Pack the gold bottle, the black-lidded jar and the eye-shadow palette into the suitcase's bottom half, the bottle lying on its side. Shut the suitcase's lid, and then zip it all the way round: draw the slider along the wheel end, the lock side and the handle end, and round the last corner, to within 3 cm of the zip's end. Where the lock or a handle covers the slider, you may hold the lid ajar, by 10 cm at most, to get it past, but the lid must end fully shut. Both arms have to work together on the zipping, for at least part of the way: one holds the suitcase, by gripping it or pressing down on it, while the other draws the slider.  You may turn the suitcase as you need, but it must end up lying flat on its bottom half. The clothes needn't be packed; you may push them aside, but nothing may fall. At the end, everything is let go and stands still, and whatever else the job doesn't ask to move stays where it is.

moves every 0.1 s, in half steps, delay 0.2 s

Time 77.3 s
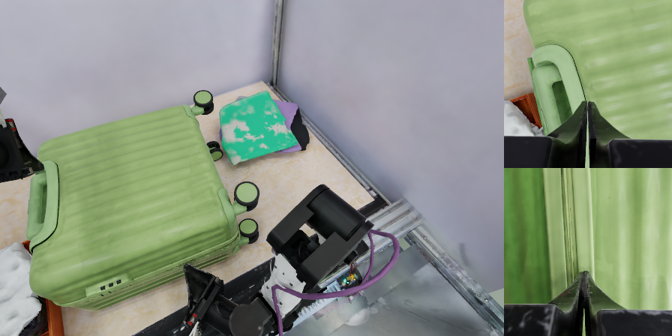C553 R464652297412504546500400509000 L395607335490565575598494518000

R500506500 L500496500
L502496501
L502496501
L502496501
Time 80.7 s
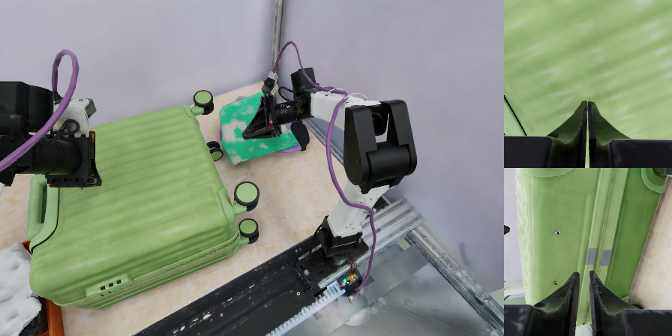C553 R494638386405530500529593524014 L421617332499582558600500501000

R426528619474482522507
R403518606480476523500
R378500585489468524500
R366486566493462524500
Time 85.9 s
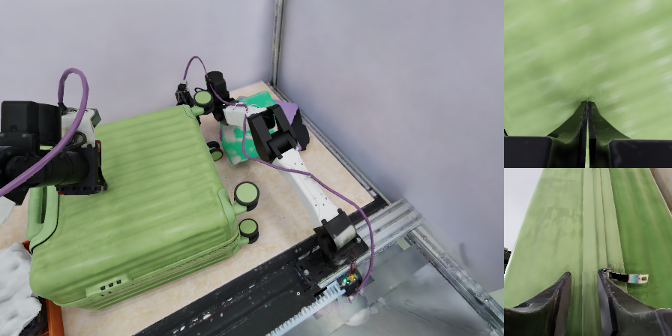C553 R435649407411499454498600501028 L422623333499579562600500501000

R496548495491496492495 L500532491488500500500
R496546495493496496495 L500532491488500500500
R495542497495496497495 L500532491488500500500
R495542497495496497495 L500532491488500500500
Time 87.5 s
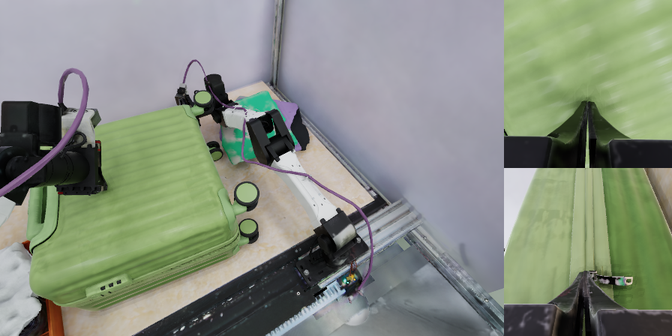C553 R435653407412499452500600498000 L421623333499579562600500501000

R498510496 L500532491488500500500
R498510496 L500532491488500500500
R498510496 L500532491488500500500
R498510496 L500532491488500500500
R498510496 L500532491488500500500
R498510496 L500532491488500500500
R498510496 L500532491488500500500
R498510496 L500532491488500500500
R498510496 L500532491488500500500
R498510496 L500532491488500500500
R498510496 L500532491488500500500
R498510496 L500532491488500500500
R498510496 L500532491488500500500
R498510496500500500528 L500532491488500500500
R498510496500500500528 L500532491488500500500
R498512496500500500525 L500532491488500500500
R498532495496500495505 L500532491488500500500
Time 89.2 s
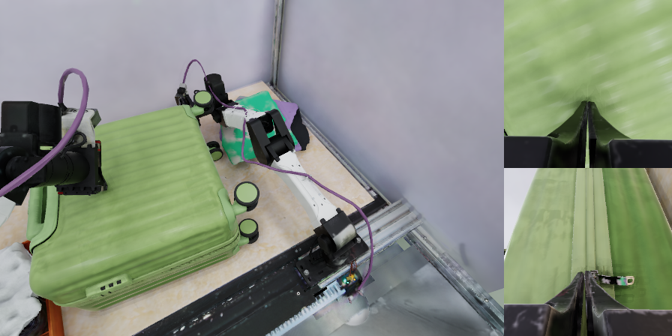C553 R435652407412499452500600499013 L421623333499579562600500501000

R498534495494500494500 L500532491488500500500
R498536495494500494500 L500532491488500500500
R498534495496500495500 L500532491488500500500
R494536494496500495500 L500532491488500500500
R491540495496500495500 L500532491488500500500
R495540488496500495500 L500532491488500500500
R497538480496500495500 L500532491488500500500
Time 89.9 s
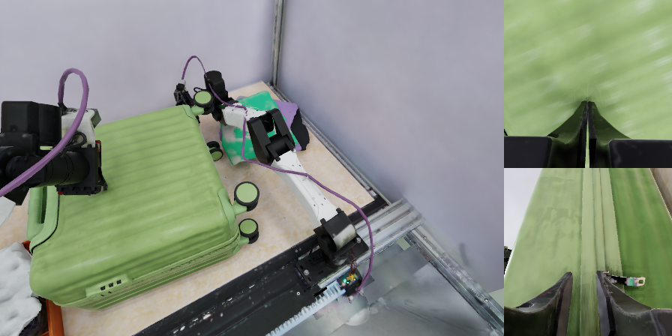C553 R435650407413499451498600501025 L421623333499579562600500501000

R500540475496500495500 L500532491488500500500
R501540473496500495500 L500532491488500500500
R501540473496496495500 L500532491488500500500
R500540472496492495500 L500532491488500500500
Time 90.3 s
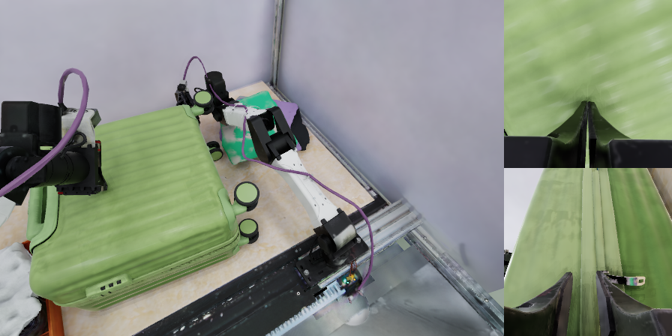C553 R435650407411499454499600500025 L421623333499579562600500501000

R499540477496490495500 L500532491488500500500
R497540480496490495500 L500532491488500500500
R495538484496490495500 L500532491488500500500
R494540487494492494500 L500532491488500500500
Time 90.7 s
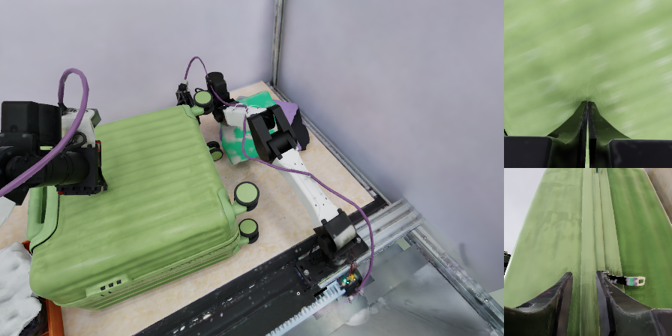C553 R435650407410499456499600501025 L421623333499579562600500501000

R494540487493492496500 L500532491488500500500
R494540487493494496500 L500532491488500500500
R495540488494496494495 L500532491488500500500
R494540487494496494495 L500532491488500500500
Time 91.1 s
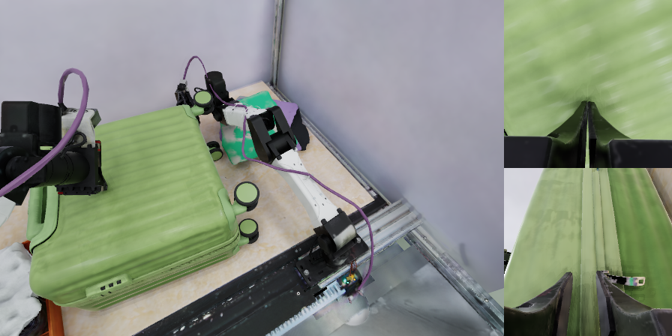C553 R435650407411499454498600501025 L421623333499579562600500501000

R494540487492496493495 L500532491488500500500
R495534488494496494495 L500532491488500500500
R495534488494496494495 L500532491488500500500
R495532488496496495495 L500532491488500500500
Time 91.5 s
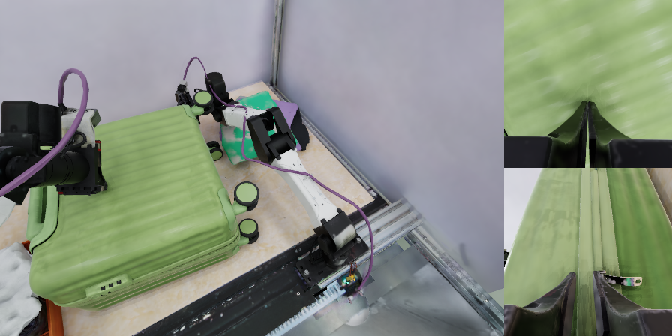C553 R435651407411499454499600501018 L421623333499579562600500501000

R495528488495496497495 L500532491488500500500
R494526487497496498495 L500532491488500500500
R495524485497496498495 L500532491488500500500
R496520486497496498500 L500532491488500500500
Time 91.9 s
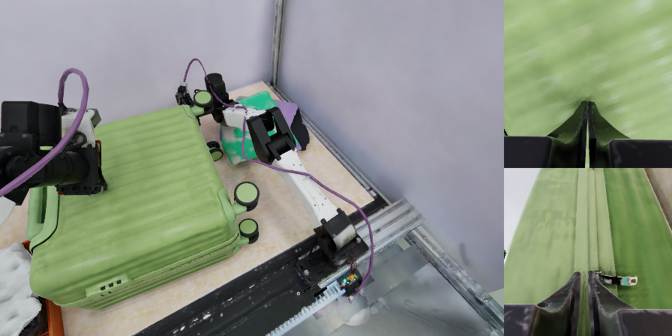C553 R435652407411499454500600500007 L421623333499579562600500501000

R496518486497496498500 L500532491488500500500
R495516488497496498500 L500532491488500500500
R496516486496496495500 L500532491488500500500
R496516486496496495500 L500532491488500500500
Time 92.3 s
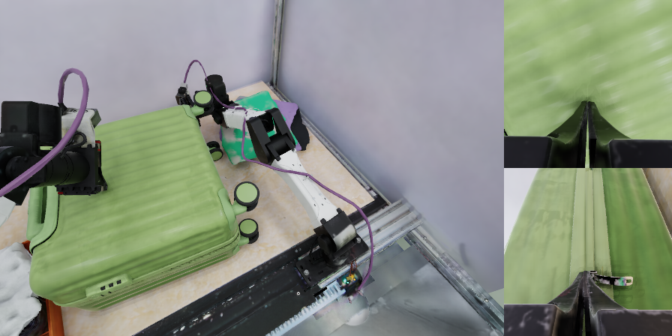C553 R435653407411499454499600500000 L421623333499579562600500501000

R495516488496496495500 L500532491488500500500
R495516488 L500532491488500500500
R496514486 L500532491488500500500
R496516486 L500532491488500500500
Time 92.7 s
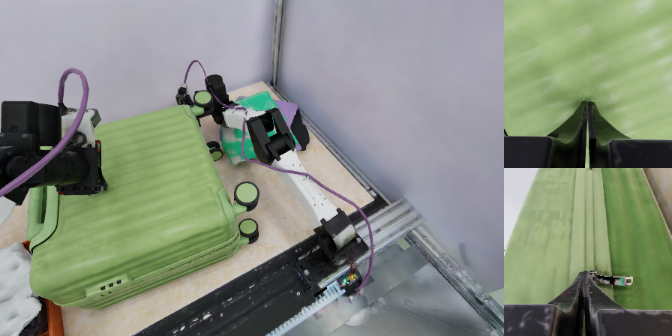C553 R435653407411499453500600499000 L421623333499579562600500501000

R496514486 L500532491488500500500
R496514486 L500532491488500500500
R496516486 L500532491488500500500
R496516486 L500532491488500500500
R496516486 L500532491488500500500
R496516486 L500532491488500500500
R496514486 L500532491488500500500
R496516486 L500532491488500500500
R495516485 L500532491488500500500
R501512494500496500506 L500532491488500500500
R508508502500496500506 L500532491488500500500
R514506512500496500509 L500532491488500500500
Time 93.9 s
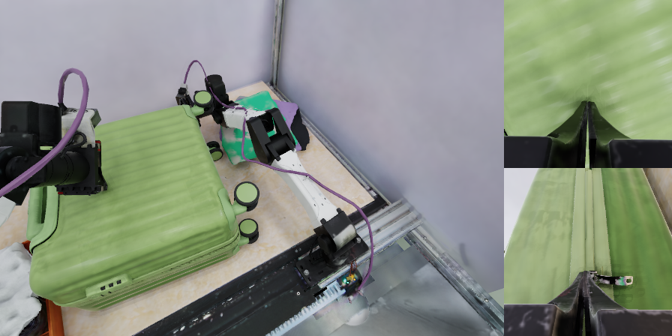C553 R435653407411500453500600498000 L421623333499579562600500501000

R522502522498496499509 L500532491488500500500
R520510521497498498527 L500532491488500500500
R520520521496500495523 L500532491488500500500
R516524516496502495518 L500532491488500500500
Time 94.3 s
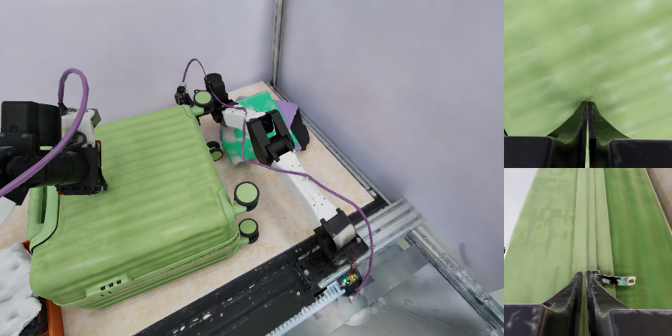C553 R435652407413499451499600500008 L421623333499579562600500501000

R516538516494502494500 L500532491488500500500
R506540510494504494500 L500532491488500500500
R497538505496504495500 L500532491488500500500
R492540498496504495500 L500532491488500500500
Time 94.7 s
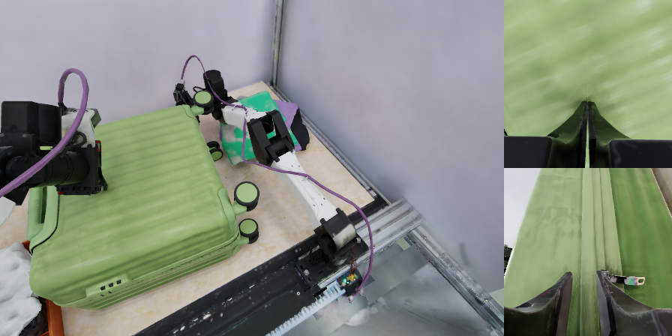C553 R435650408413499450499600500026 L421623333499579562600500501000

R490538494496504495500 L500532491488500500500
R494540487495504497500 L500532491488500500500
R497540480496504495500 L500532491488500500500
R498540476496504495500 L500532491488500500500
R499540474496500495500 L500532491488500500500
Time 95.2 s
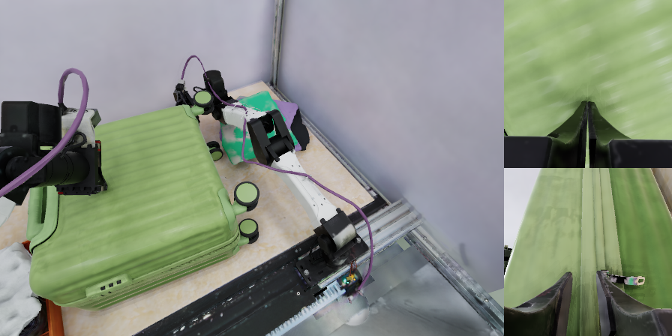C553 R435650407413499451499600501026 L421623333499579562600500501000

R499540474496496495500 L500532491488500500500
R499540474495494497500 L500532491488500500500
R497540477496492495500 L500532491488500500500
R495540481494492494500 L500532491488500500500
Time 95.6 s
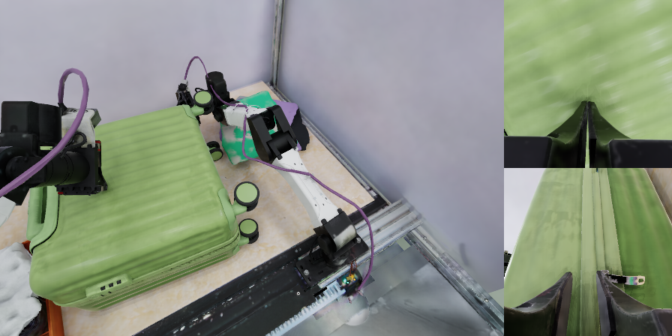C553 R435650408411499455499600501026 L421623333499579562600500501000

R493540484492492493500 L500532491488500500500
R492540486492492493500 L500532491488500500500
R494540487494492494500 L500532491488500500500
R494540487492494493500 L500532491488500500500
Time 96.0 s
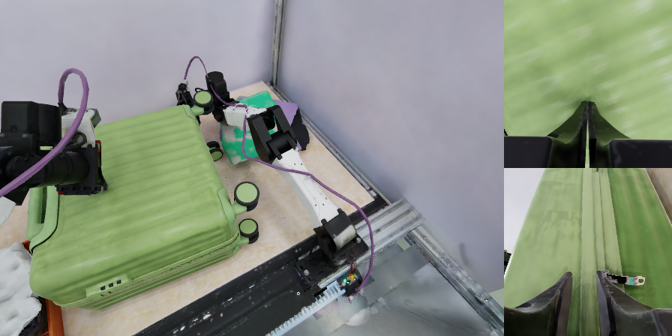C553 R435650407411499455498600501026 L421623333499579562600500501000

R494540487494496494500 L500532491488500500500
R494540487494496494500 L500532491488500500500
R494540487494496494500 L500532491488500500500
R494540487494496494500 L500532491488500500500
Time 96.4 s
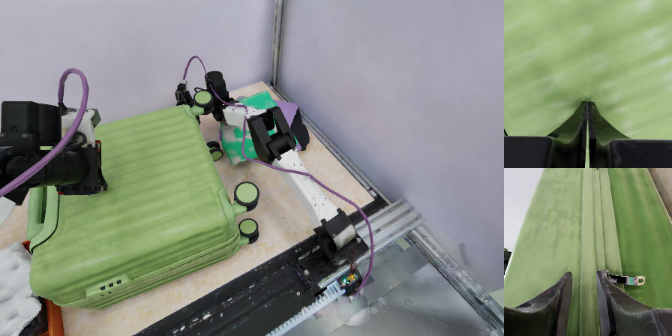C553 R435650407412499453499600501026 L421623333499579562600500501000

R494540487496496495500 L500532491488500500500
R494540487496496495500 L500532491488500500500
R494540487495496497500 L500532491488500500500
R495540485495496497500 L500532491488500500500
